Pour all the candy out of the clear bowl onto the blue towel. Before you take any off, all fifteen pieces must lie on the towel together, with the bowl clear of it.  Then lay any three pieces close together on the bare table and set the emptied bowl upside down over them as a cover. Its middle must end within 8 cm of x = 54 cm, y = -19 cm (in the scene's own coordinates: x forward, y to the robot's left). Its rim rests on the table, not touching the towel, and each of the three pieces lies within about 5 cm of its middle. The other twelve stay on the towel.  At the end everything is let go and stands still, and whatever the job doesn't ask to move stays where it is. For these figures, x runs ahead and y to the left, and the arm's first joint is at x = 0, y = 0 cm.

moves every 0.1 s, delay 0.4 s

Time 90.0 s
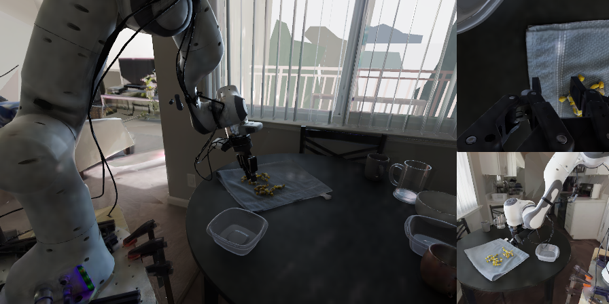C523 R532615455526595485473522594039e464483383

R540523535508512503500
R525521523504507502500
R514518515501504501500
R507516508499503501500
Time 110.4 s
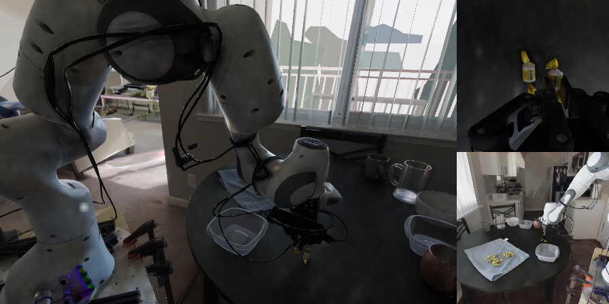C523 R556636387508599512420499560013e479492339

R501501500
R500506500
R499508500
R499510501
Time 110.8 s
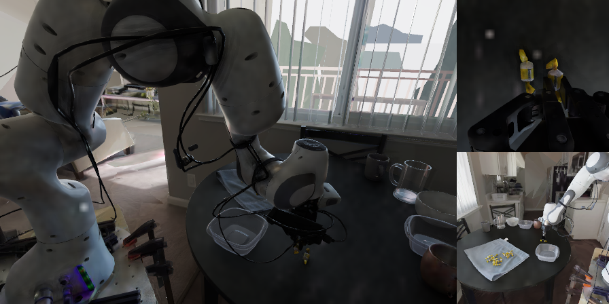C523 R557637388508599512419499559013e480493340

R499509501501500500514
R500507501501500500509
R501504501501500500509
R501503502501500500508
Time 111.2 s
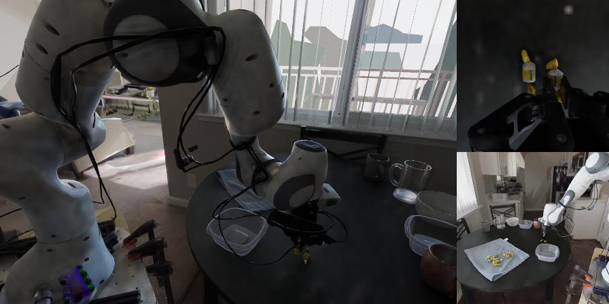C523 R557638388509599512419500558013e480493341

R501502502
R500502502
R500502502
R500501502
